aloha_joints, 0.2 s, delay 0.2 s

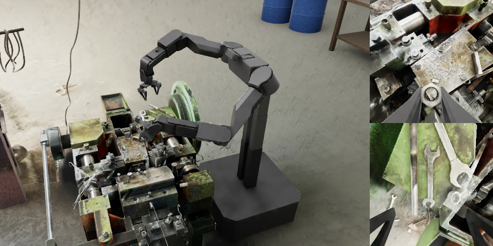R joints -98 38 115 -68 -1 74 -22, 504 -285 124, -8 15 -99, 86 52 0, 99. L joints 54 -16 -40 61 43 -11 -57, 657 115 104, 57 -38 -73, -55 -83 1, 26. Camera 871 1506 1155, -26 -78 -56, -95 32 0
[0.946, -0.281, -0.692, 1.059, 0.751, -0.198, -1.003, 0.26, -1.711, 0.667, 2.006, -1.180, -0.025, 1.287, -0.382, 0.99]

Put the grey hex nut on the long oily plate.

[0.961, -0.138, -0.750, 0.898, 0.680, -0.141, -0.925, 0.00, -1.711, 0.667, 2.006, -1.180, -0.025, 1.287, -0.382, 1.00]
